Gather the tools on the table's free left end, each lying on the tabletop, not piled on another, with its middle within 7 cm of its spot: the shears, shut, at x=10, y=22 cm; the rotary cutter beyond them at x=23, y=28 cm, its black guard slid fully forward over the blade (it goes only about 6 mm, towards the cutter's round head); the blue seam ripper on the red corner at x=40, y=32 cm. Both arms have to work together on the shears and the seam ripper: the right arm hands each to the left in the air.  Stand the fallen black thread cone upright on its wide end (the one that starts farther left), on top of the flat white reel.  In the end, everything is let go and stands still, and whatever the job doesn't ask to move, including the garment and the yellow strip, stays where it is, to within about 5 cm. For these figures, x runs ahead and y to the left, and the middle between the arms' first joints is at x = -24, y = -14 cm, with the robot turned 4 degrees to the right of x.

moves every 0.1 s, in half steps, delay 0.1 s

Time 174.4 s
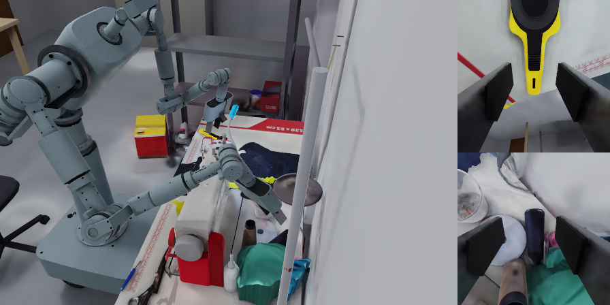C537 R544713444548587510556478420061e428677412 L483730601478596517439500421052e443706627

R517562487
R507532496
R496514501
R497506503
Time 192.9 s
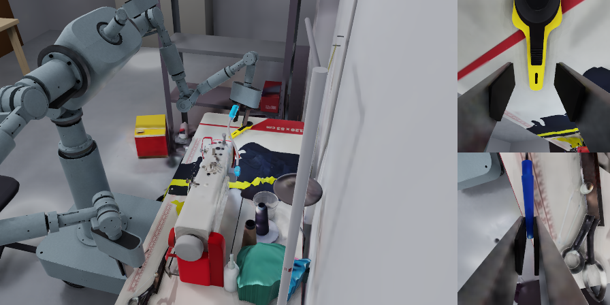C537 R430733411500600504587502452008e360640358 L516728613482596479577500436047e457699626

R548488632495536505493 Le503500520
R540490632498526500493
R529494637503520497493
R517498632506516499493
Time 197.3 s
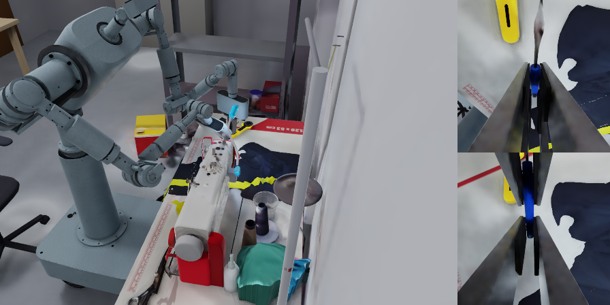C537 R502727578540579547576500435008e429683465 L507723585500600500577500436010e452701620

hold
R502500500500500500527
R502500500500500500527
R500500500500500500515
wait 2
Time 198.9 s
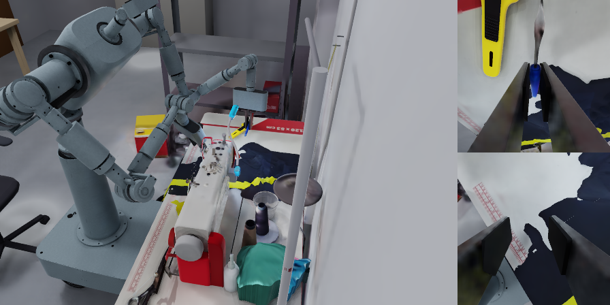C537 R470723555524590536573508432044e426688451 L529726599499599485594496467010e460697624

R419514407487504522505 L601506571481454505491e551470539
R434514395487502514500 L600506569481454505491e551468547
R449512387488502509500 L601506573483454504491
R461512380489502507500 L596514570483454504491
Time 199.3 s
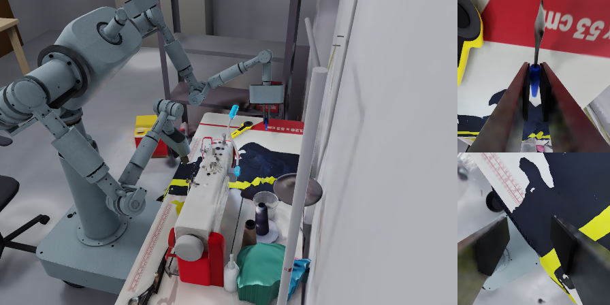C537 R455726537513595528570511430049e422690441 L548727612502596472600497498010e469692631

R473510377489502507500 L591520566483456504491
R478510374487502507500 L550540549493476504491
R478510374487502507500 L514556530
R480510373489502507500 L500546506e488504528
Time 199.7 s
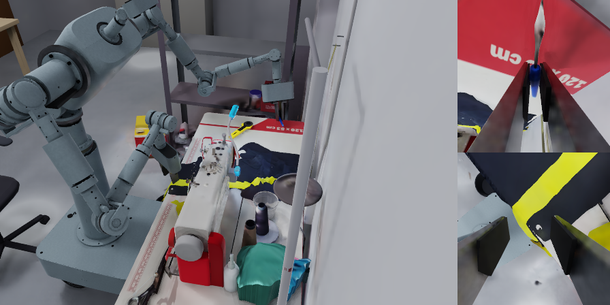C537 R447729509507598518568509427049e416689420 L566733625509593464596501527010e475686649

R480510373489502507500 L497528503e489502532
R479510371487502505500 L497514505502502500521
R479510371487502505500 L500504500500500500521
R481508371489500507500 L500500500500500500511
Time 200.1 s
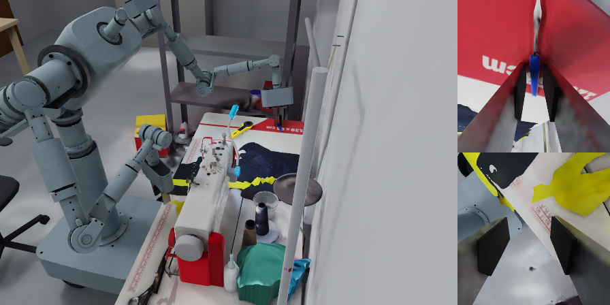C537 R443730485503599511567507426049e409684402 L565739625508593464597501526019e474686652

R483508370491500506500e449438397 Le498496525
R488508371492496502500e443426397 L496466499e502492531
R489508369492490500500 L488436503
R491508368492490502500 L486428495
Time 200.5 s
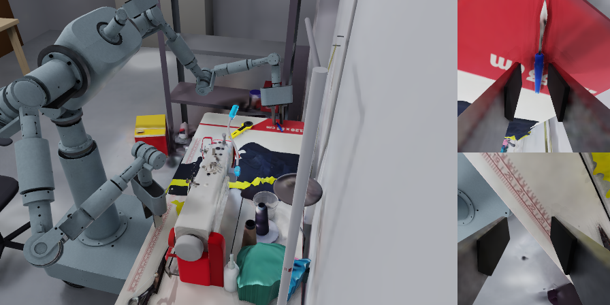C537 R440732459499600505569504427049e398672381 L564737625508593464597502525030e474686655

R493506368494492501500 L480434493
R501498368502494493500 L488462495
R508492368511496485500 L500490498e499492529
R511488365513500484500 Le498492533
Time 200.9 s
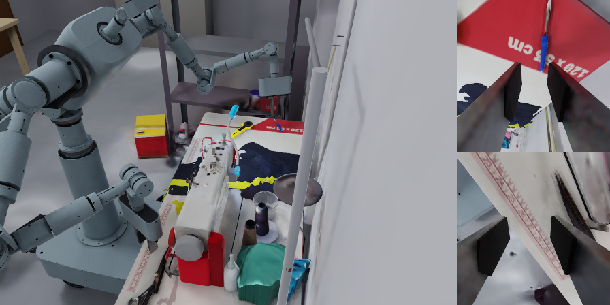C537 R439733433501600504575502434049e380654364 L562724624509593464597501525030e475685656

R511484365511500487500
R510484369508500492511
R511486373505502495511
R511490404503502497506 Le498492525
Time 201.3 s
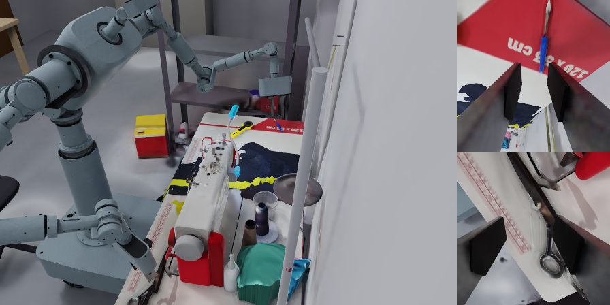C537 R443729403512598514577500436059e359628355 L562724625508593464597501525030e475684660

R505492431501502498500 Le499492529
R504494468
R499500488
hold
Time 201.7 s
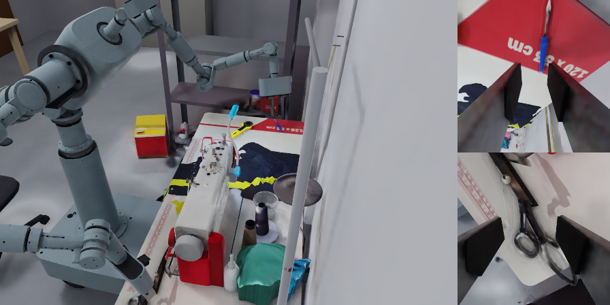C537 R445728391514598515576499435063e355621354 L562724625508593464597501525030e474683662

hold
hold
hold
hold
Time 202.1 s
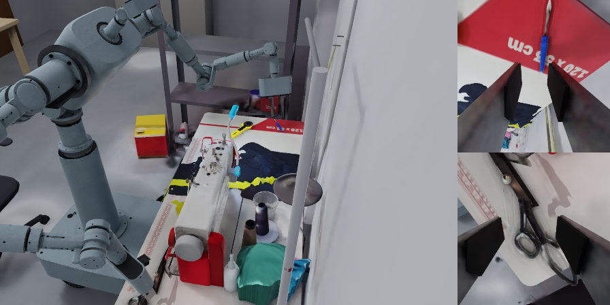C537 R445728391514598515576499435063e355622354 L562724625508593464597501525030e474683663

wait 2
R500522502
R502546501
R501550506
R504544507
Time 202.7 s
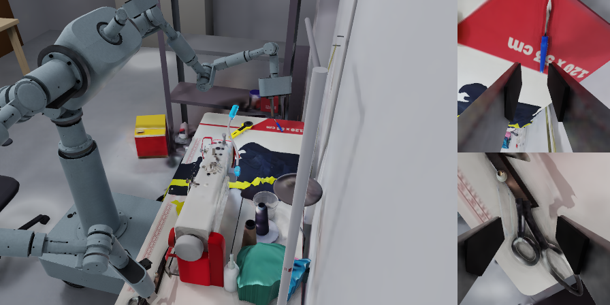C537 R445733391514598515576499435063e356625354 L562724625508593464597501525030e474683663

R503532505
R501524506
R500512502500502502460
R500502500500502502460
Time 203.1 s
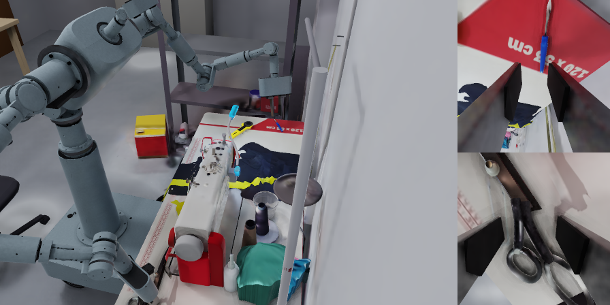C537 R446739392514598516576500435055e358629355 L562724625508593464597501525030e474683663

R500500500500500500460
R500500500500498500460
R500500500500500500460
R502500500500500500460
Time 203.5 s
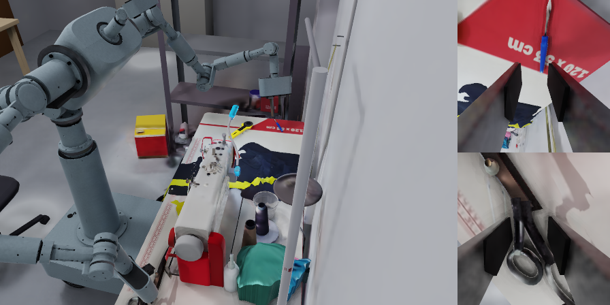C537 R446740392513598516576500435042e358629355 L562724625508593464597501525030e474683663

R493480498
R486460495
R476464496
R467474498
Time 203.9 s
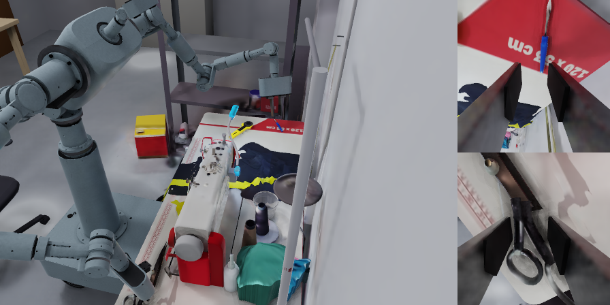C537 R443736392513598516576501435042e356626355 L562724625508593464597501525030e474683663

R477488498
R493496498
hold
hold
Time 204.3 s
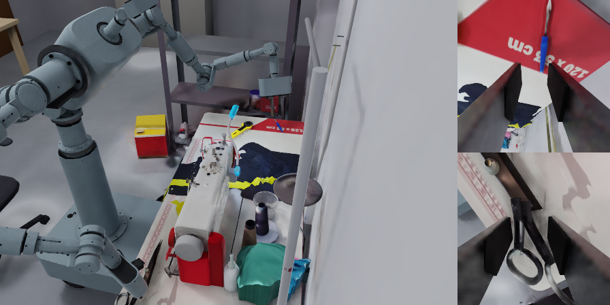C537 R440733392513598515576500435042e354621354 L562724625508593464597501525030e474683663

R499500527
R498498556499500502490
R497496594499498504490
R499494618499498504490
R498492630500496506490 Le499494519
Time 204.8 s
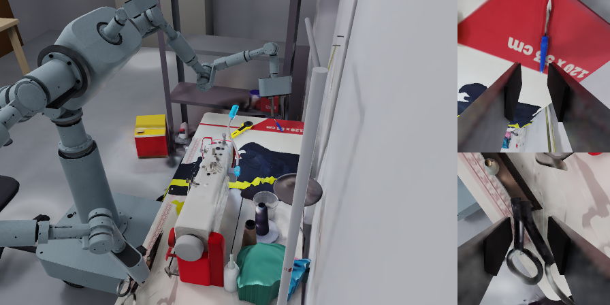C537 R438733406510598514576502435042e358628355 L562724625508593464597501525030e474683663

R501492632500496508490 Le500492523
R505492633500502508490
R506490635502506508490
R510490636505512503490
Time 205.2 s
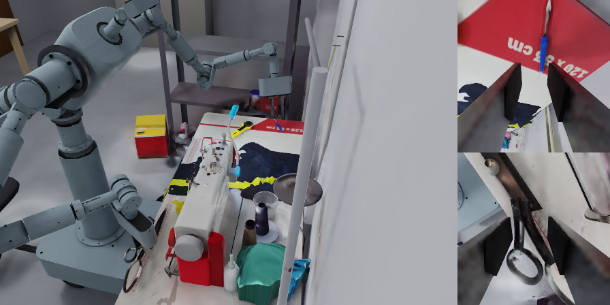C537 R437732433503599513574507433042e374647360 L562724625508593464597501526030e474682666

R512490635506520500490e603554548
R513488633504524501490 Le499492521
R517488630504524501490 Le499492521
R517490632506512499490e590578593 L487492491502506500500
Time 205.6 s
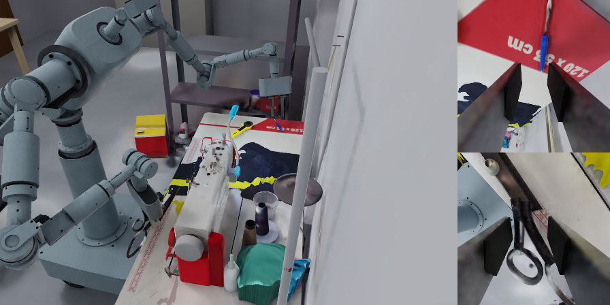C537 R439730460503599516561511421042e394661372 L562724624508593464597501526030e474681667

R520492633506502499490e582576603 L478484477502512501500
R520494633506502499490 L464478464504518501500
R522492633 L455470454506524500500
R523492632503502497490 L446466444509528502500
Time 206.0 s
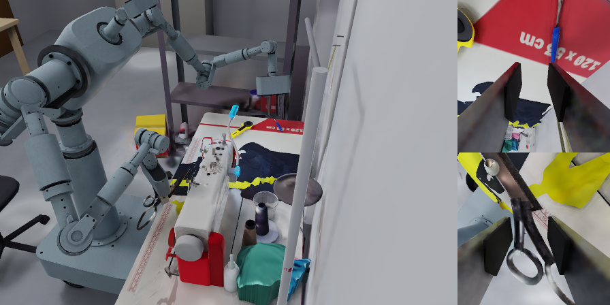C537 R443729483505598518557512419042e410674390 L557721621505594466598501518030e475681667

R523492632505502495490 L443464440509530502500
R521494631505502497490 L439466439508532500500
R521494631 L437472440508532500500
R525492630503502497490 L433480439509532502500
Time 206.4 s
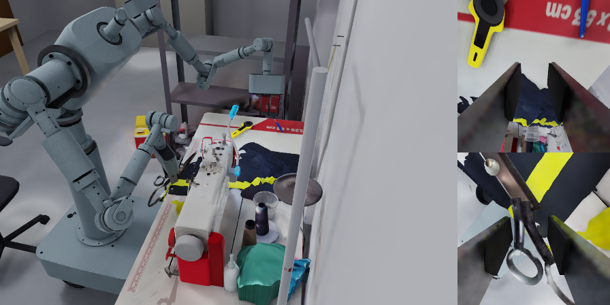C537 R449728513508598520555513418042e424682418 L543713608496596473600502493030e478680663

R531490630505502497490 L431486439509532502500
R544490623505504497490 L428494438509532502506e501516448
R556490616505506497490 L427500440509532502506e497522439
R574488603505508495490 L426504436507532502505
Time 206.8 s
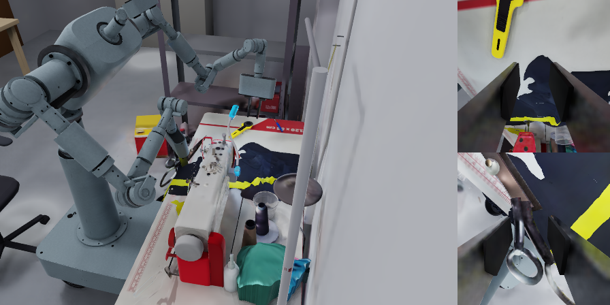C537 R457727539510597523553514416042e431682442 L529710596490598482595504471035e480682655

R588488593507510494490 L425510443509532502500
R599488582507512494490 L431512447509528502500
R605490572507514494490 L437512454507526502500e483524440
R604490568507512494490 L452510467505520503505e479526443
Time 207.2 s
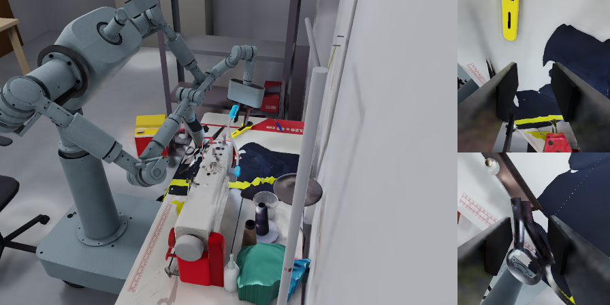C537 R477725558517595526545516412042e436677459 L515711585486599491587508451039e479685645

R600488567507512494490 L463508470502512501505
R577488552505510495490 L480504487502506501500
R555492536503506497490 L493504496
R527496518 L496504499e488510486
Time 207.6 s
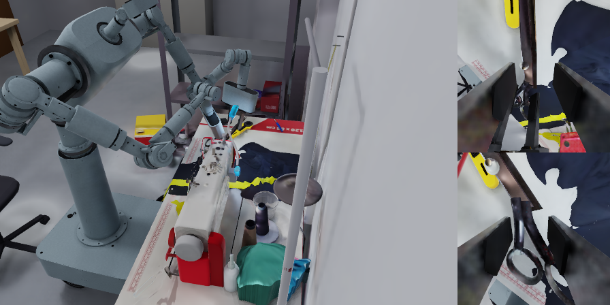C537 R496724570523593529539518410042e440671471 L509712581485599494583509444044e476688638

R505498505 L496504499e488510486
L495504495
L498502499
hold
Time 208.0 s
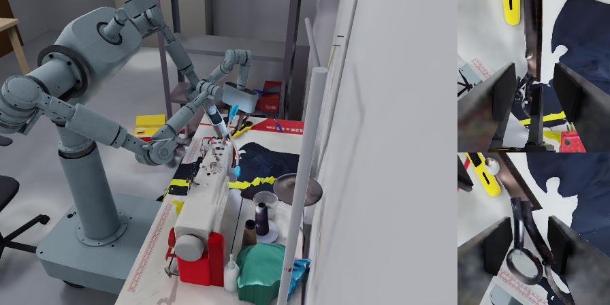C537 R498723571523593529538518410042e440669473 L509712580484599493582509444044e475689635

hold
hold
L498524499498502500500
L495548497
L492552500
